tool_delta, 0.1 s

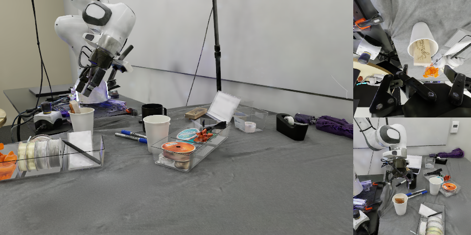R -331 184 893, -46 83 -32, 57 0 -82, 84. Camera 353, 0 29 96, 100 0 0

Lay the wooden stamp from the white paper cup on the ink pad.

R498499531502497502500
